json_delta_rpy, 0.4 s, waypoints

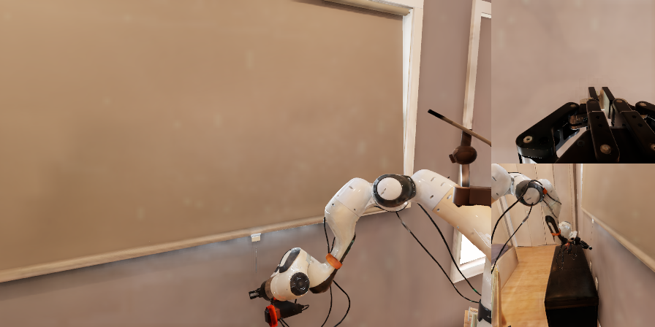R 777 112 -3, 76 -39 -52, 45 89 -1, 12. Camera 72 1128 693, 59 -80 -13, -80 -60 -1

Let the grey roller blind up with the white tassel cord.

{"arm": {"position": {"x": -6.5, "y": -1.1, "z": 156.7}, "rotation": {"roll": -0.4, "pitch": -1.9, "yaw": 0.0}, "grip": 0.00}}
